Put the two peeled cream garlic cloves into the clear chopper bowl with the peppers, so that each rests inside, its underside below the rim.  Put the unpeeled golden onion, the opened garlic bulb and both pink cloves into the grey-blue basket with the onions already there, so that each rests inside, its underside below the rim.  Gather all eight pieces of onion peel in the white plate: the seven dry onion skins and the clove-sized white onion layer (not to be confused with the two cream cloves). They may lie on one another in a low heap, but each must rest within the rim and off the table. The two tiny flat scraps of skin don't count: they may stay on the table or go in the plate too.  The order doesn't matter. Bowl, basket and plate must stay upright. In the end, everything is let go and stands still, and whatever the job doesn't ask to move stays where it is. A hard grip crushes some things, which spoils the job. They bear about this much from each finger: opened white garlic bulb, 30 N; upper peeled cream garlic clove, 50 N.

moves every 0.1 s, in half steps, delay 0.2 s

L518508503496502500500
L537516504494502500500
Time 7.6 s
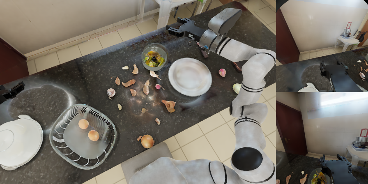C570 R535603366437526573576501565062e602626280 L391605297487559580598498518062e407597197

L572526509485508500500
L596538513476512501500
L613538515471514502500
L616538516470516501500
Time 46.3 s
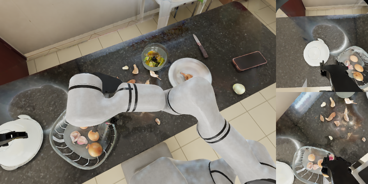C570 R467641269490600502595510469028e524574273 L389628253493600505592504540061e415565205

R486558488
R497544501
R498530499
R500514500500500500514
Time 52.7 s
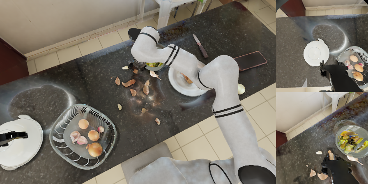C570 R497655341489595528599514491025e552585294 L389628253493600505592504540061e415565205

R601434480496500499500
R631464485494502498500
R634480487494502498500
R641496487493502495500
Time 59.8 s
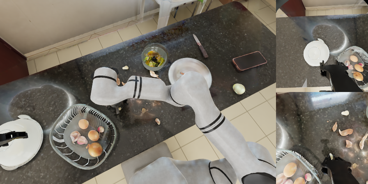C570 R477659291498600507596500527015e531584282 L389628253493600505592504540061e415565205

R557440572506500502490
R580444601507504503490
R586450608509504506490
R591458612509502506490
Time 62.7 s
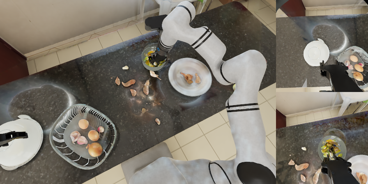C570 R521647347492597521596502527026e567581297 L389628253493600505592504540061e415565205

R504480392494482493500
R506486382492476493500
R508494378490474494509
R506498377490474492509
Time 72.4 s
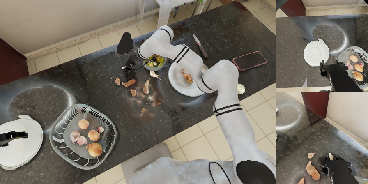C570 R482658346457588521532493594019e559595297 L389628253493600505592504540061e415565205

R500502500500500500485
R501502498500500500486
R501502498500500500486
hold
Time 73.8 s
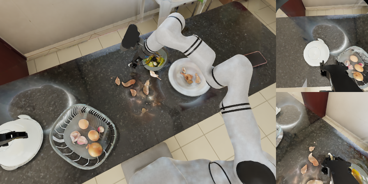C570 R493646345463591521532491594015e565588297 L389628253493600505592504540061e415565205

R598488535502504490490
R557526525500504494490
R516546519
R490542509
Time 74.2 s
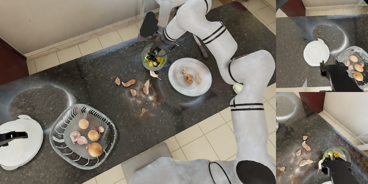C570 R514640352473593523533486593015e571582297 L389628253493600505592504540061e415565205

R491530507
R492512503500498500514
R497504501500500500513
R497496501502500501510
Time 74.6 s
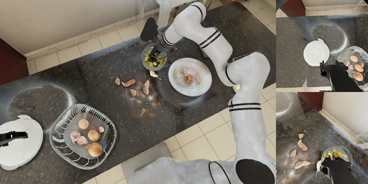C570 R514647353473593523534486593015e572585298 L389628253493600505592504540061e415565205

R496496500
R497496503
R499496504
R499496502
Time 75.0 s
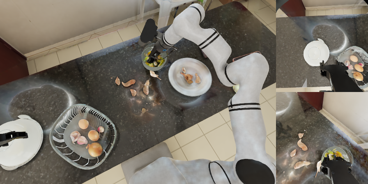C570 R514648353474594523533486593026e572586298 L389628253493600505592504540061e415565205

R497496501
hold
hold
hold
hold
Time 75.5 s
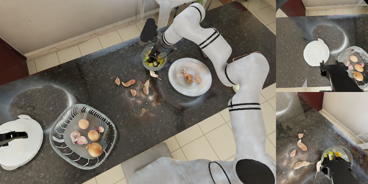C570 R514648354473593524533486593026e572585298 L389628253493600505592504540061e415565205

R504484495
R506468491
R484462465498490499500
R460466443496484499500
R439478422494474498515
R428492411495468496515
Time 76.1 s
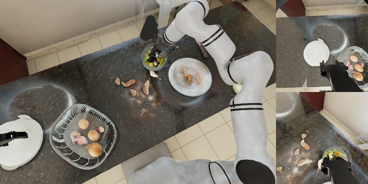C570 R512642349473594522530486594026e571583297 L389628253493600505592504540061e415565205

R421506406493466495515
R420512408493466495508
R429524418493470495500
R435534425493476497500
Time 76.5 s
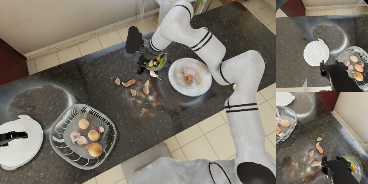C570 R498641332472595513509489599045e564582297 L389628253493600505592504540061e415565205

R459540456496486499500
R477538482498494499500
R495524496
R499510497
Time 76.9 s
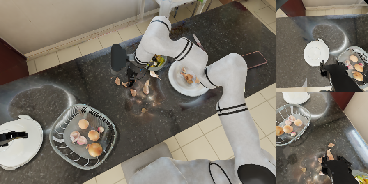C570 R487647321472596506495493600047e556585296 L389628253493600505592504540061e415565205

hold
hold
R496516500
R491532501
R491542501
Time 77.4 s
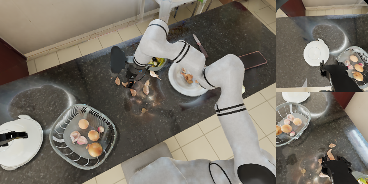C570 R486649320472596505495493600047e556586296 L389628253493600505592504540061e415565205

R493542501
R494532500
R496524500
R498514499500500500488
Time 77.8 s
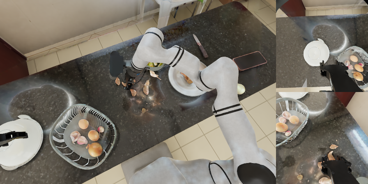C570 R484656321472596505495493600047e555590296 L389628253493600505592504540061e415565205

R500508500500500500488
R500504500500498500481
R500504500500500500487
R500506500498500499481
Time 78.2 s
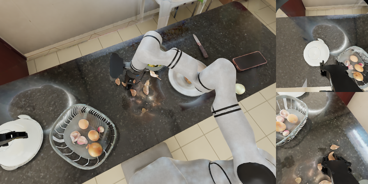C570 R483659321472596505494493600035e555591296 L389628253493600505592504540061e415565205

R501508498499500497486
R499504497500500500480
R499502497500500500483
R503502499500500500484
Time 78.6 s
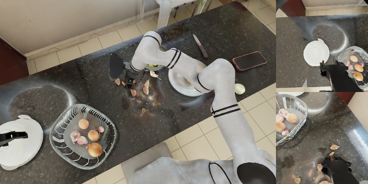C570 R483659321472596505495493600017e554592296 L389628253493600505592504540061e415565205

R502500501500500500484
hold
hold
hold
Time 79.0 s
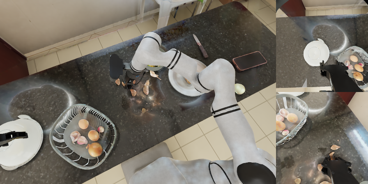C570 R483660321472596505494493600017e555592296 L389628253493600505592504540061e415565205

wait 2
R507482499500502500490
R516464498498504499490
R549452502497516497490
R582452505496530494490
R606460510494540489490
R611466512492544488490
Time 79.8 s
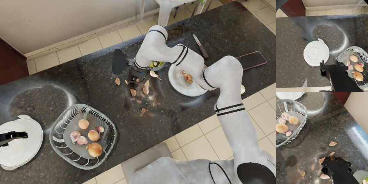C570 R488654320473596505500495600017e557589296 L389628253493600505592504540061e415565205

R612470510491548490490
R612474510492550488490
R612480510492550488490
R610482510492550488490
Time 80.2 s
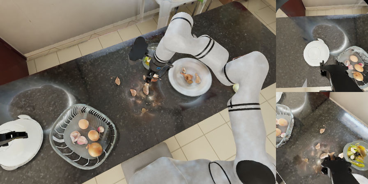C570 R513646322484599506537500593017e571583297 L389628253493600505592504540061e415565205

R615488509492550488490
R616492507491548490490
R614508507491542490490
R607520506493538491490
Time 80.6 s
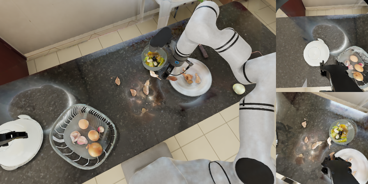C570 R536643324494600504568501573017e582580296 L389628253493600505592504540061e415565205

R568538503496524494490
R530548501497512497490
R504542500
R501532498
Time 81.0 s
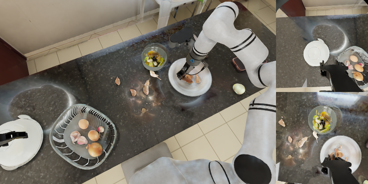C570 R553648325500600500583500556017e592581294 L389628253493600505592504540061e415565205

R498518499500500500514
R501508498500500500513
R500502500500500500510
hold
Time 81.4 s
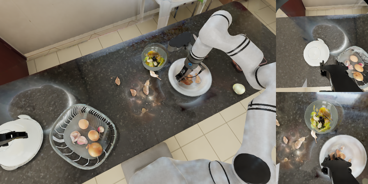C570 R553653325500600500583500555022e593584294 L389628253493600505592504540061e415565205

hold
hold
hold
hold
